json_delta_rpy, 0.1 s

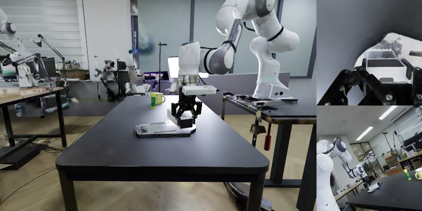R 564 374 42, 1 0 -100, 94 34 1, 65. Camera 670 1098 289, 3 -97 -22, -100 -3 -1

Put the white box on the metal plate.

{"arm": {"position": {"x": -0.2, "y": -0.5, "z": 0.0}, "grip": 0.30}}
